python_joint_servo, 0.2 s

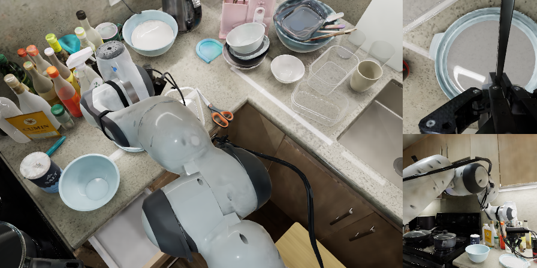R joints -18 44 5 -79 -5 126 -38, 721 -177 85, 2 -2 -100, -46 89 -3, 8. Camera 173 30 1000, 34 -32 -88, -68 -73 0
arm.servo_j([-0.308, 0.773, 0.093, -1.378, -0.081, 2.191, -0.656])
arm.gripper.move(0.008)

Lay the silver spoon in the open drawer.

arm.servo_j([-0.276, 0.656, 0.073, -1.520, -0.063, 2.188, -0.482])
arm.gripper.move(0.000)
